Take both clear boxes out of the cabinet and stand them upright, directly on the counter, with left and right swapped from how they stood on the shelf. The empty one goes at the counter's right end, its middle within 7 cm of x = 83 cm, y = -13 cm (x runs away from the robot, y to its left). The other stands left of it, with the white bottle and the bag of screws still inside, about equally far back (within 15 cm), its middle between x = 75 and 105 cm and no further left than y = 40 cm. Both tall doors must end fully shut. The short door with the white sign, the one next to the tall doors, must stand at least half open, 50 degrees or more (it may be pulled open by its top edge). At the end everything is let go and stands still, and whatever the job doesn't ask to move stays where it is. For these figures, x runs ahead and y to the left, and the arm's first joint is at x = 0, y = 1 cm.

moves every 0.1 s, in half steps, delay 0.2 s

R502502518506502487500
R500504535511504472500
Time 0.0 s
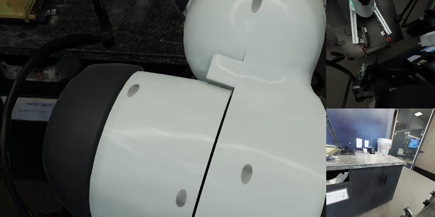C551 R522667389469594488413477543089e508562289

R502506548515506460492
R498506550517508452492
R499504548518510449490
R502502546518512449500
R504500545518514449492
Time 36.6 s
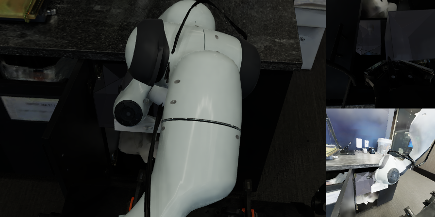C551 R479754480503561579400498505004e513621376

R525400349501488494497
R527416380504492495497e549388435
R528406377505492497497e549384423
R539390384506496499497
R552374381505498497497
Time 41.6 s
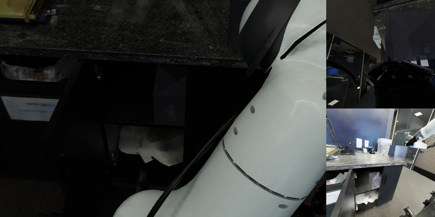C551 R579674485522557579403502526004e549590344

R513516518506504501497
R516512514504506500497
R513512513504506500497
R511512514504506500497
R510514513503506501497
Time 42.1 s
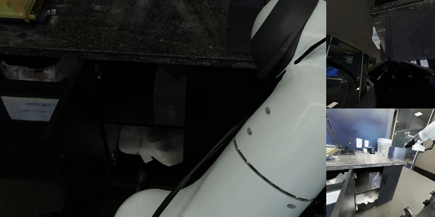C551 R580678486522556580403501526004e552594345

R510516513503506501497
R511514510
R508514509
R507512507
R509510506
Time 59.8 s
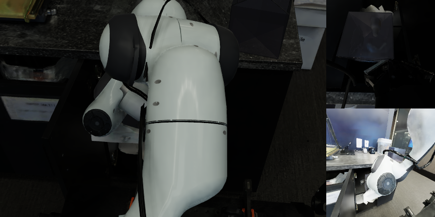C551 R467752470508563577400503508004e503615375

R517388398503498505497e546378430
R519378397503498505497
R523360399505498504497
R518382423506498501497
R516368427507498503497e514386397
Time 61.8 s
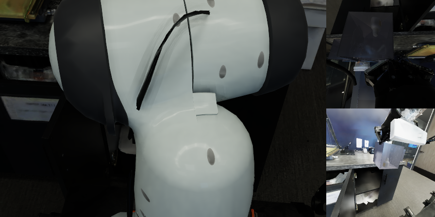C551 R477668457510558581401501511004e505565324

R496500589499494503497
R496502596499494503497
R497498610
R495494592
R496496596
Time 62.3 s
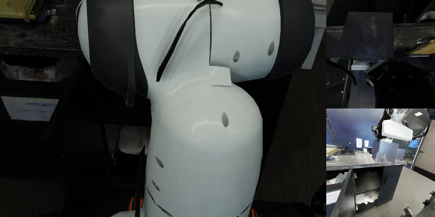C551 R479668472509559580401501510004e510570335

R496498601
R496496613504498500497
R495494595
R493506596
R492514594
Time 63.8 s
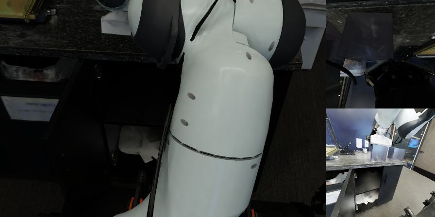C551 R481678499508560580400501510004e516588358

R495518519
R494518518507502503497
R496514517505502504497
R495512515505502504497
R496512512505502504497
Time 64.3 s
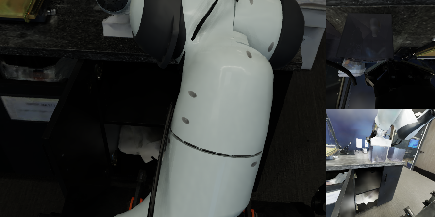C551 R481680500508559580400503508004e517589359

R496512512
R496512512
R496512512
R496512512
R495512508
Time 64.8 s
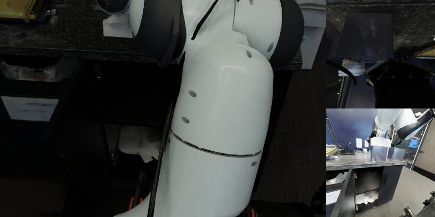C551 R481679500508558581400502508004e516589359

R496512505
R497512499
R498512497
R500512496
R499512494
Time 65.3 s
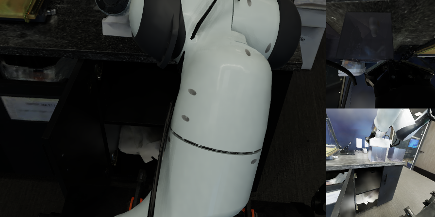C551 R480679502508557582400501509004e516590360

R499512494
R498504497497500499514
R496496500499500498513
R496478498499500498511
R496454498
R501426486
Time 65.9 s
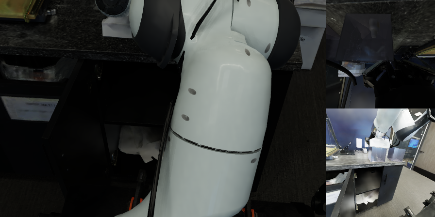C551 R479680502508557582400501509017e516590360

R500402474
R477412451495492496500
R453430430491484496500
R434456411483478496500
R445474419485482495500
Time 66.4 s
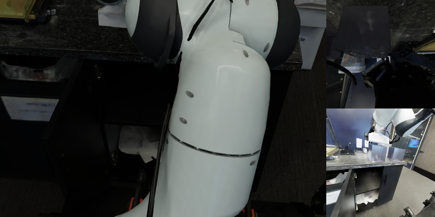C551 R475670501505557582400499507017e515587358

R444492424485482495500
R442506428485480495500
R431516430483478496500
R445510440486482497500
R442514444486482497495
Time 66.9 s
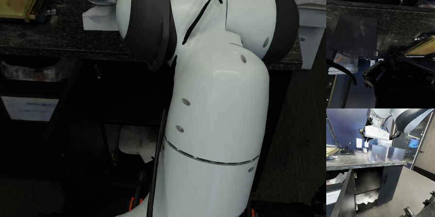C551 R463673492497564577400500496017e513584355

R438520449485482495495
R428528448485478495500
R441522457488482496500
R437526459486482497500
R435528460486480497500
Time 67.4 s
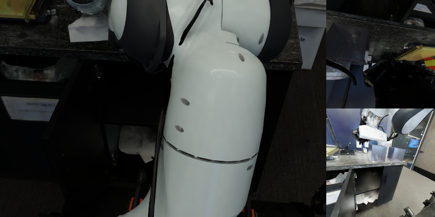C551 R451680485491569572401501487012e511585356

R428532455486478497500
R441524461489482497500
R439526462488482496494
R435526463488482496494
R428528462485480495500
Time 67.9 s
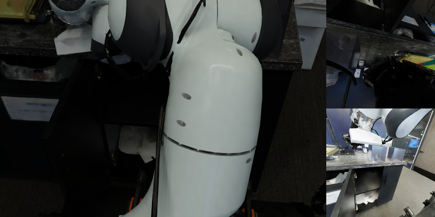C551 R439688480485574566403500477008e509589360

R442520470488484496500
R440522471490484495500e483512510
R437522473490482495500e481514512
R429528473489480493490
R444518481491484494495
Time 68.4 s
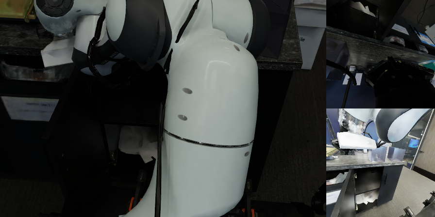C551 R428695474480578559405499469006e507592363

R446526481491484494500
R446534481491484494500
R444542478490482495500
R452530483491486496500
R457538484493486497500
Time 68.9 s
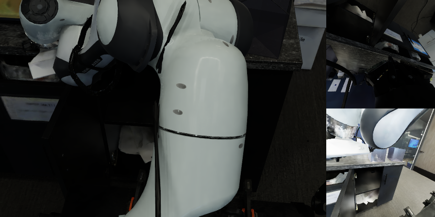C551 R417706468478583552408501460000e503598367

R463546485493488497500
R465556484493486497500
R473542491496488498500
R480548494498488497500
R486552497500490496500
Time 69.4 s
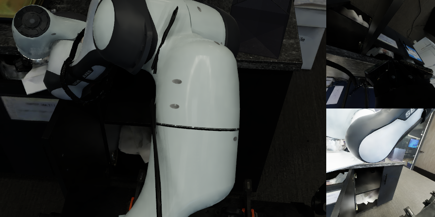C551 R410718463476586546411499455000e501605371

R488560496502488496500e472534512
R488544500503490498500e475526508
R493544497503492501500
R500546496501494502500
R502530499
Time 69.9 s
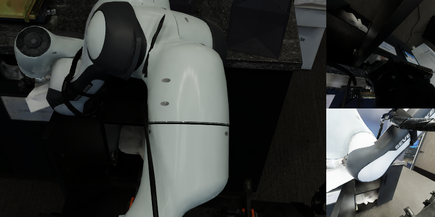C551 R409734459477588542413501451000e497613374

R516508499
R525486503
R539472502505500504500
R555472497
R576470491504506502500
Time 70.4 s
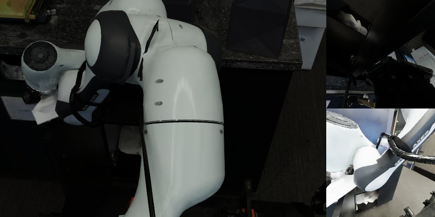C551 R411740458476588542414501449000e496617375

R596470481502510503500
R613472470502512503500
R625474463501514502500
R629476458501516502500
R630478456502518503500
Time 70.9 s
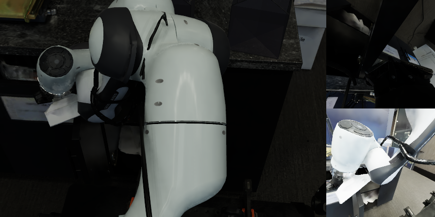C551 R422740459476585546412501452000e500614374

R603476461499514503500
R598476468502516503500
R595474475505518504500
R582470480508516505500
R585468493510518505500
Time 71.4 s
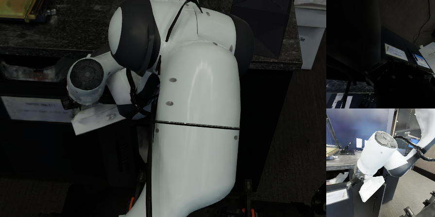C551 R442743455480584550408501461000e508610373

R588470502513520506500
R583474505512520504500
R584484514513524506500
R581492525515526505500
R568496526515524505500
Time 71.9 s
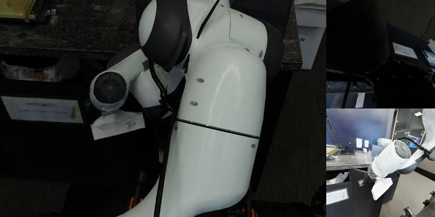C551 R459744458485579559404502474000e520610372

R564502536515522505500
R559504543516522507500
R548498543513520506500
R546498559513520506500
R542496568515520505500
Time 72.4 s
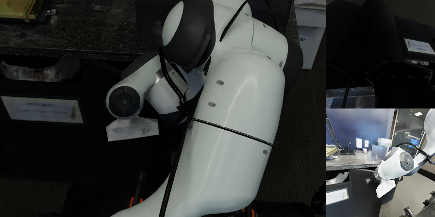C551 R471749465494574567401502488000e526615373

R533490562512516504500
R527490559510514505500e527534502
R521490553508512505500e524530501
R516488549508510505500
R512486539507508503500
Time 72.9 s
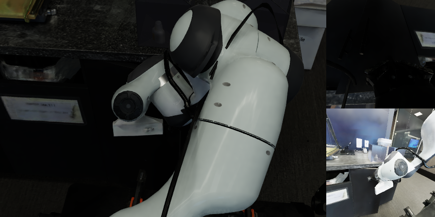C551 R477751474500569572400502498000e528621374

R509482537504504502500
R504478533
R503476531503502501500
R499476524
R497476523
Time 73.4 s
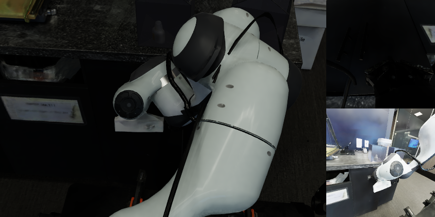C551 R479753479502568574400501502000e529625375

R496476524
R497478525
R496478524
R494478518
R493476511
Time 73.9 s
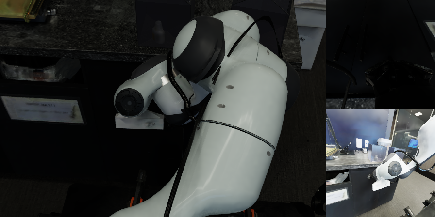C551 R480753482503566575400501504000e528627376

R496474512
R496474512
R496472512
R496474512
R496474512
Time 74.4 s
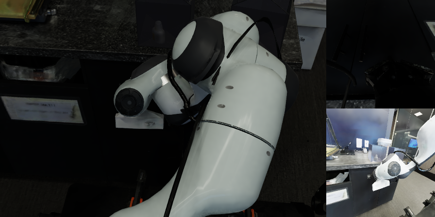C551 R480754482503567574400501503000e528628376

R496474512
R496474512
R497474511
R500476512
R502476511
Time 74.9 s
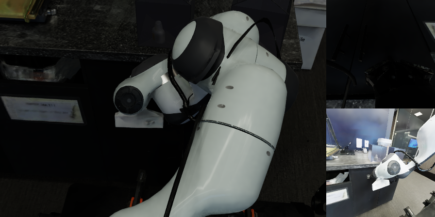C551 R479753482502568573400501502000e528628376

R505476511
R505476511
R478474495
R452472480
R434472465
R421478459
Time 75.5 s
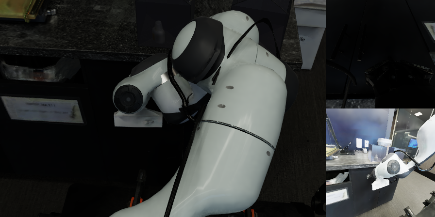C551 R476752483501568574400500502000e527628376

R413488455501498497500
R419490456
R421492466501496494500
R422496475501496494500
R423498482501494494500
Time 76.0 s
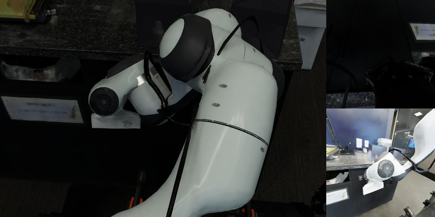C551 R457750479498566575400499498000e521627377

R419502486502494496500
R416506493502494496500
R416510497501494497500
R415514503501496497500
R414518513501496497500
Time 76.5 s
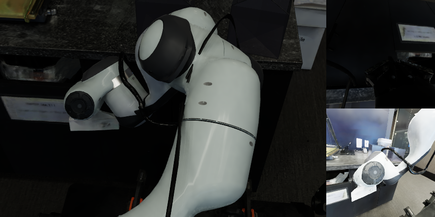C551 R440748478494565576400499493000e512629379

R417518518501496497500
R425524534
R434530550501502497500
R443532556
R460532546
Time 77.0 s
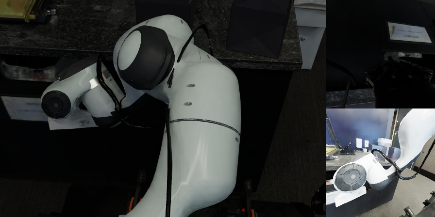C551 R426749482493564577400500490000e504636380

R470532542
R477530540498502501500
R481526538e458554493
R483524534e457548491
R483522527
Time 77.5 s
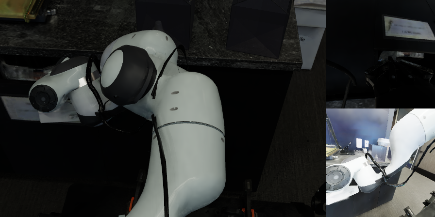C551 R420752490494563577400500492000e496646379

R486518523499502498500
R488518519
R492518517
R493520516
R495520515
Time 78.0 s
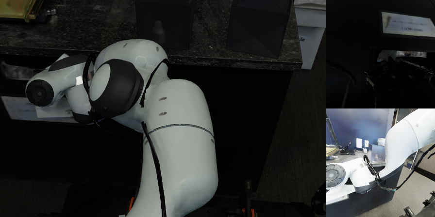C551 R417753495495563577400500493000e490653378

R496518509
R498516504e479516492
R499514498e482508494
R501512497
R501508497
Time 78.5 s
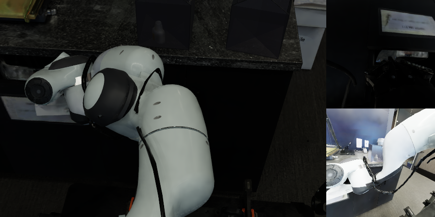C551 R416755497495564577400500493000e488656377

R503508498
R503508498
R503506498
R502504499
R501502497
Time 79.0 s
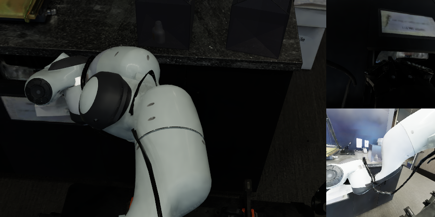C551 R416756497495564577400501493000e487656377

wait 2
R501512502
R500524504503502501500
R501534506
R500542507
R500536507
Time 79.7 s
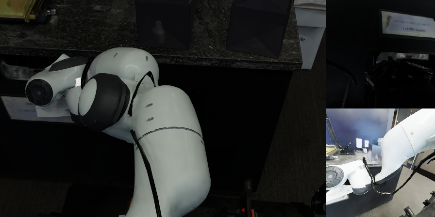C551 R416757497495564577400501493000e486658376

R500528507
R502518508
R503514505
R504512502e483514492
R503512501e483510492
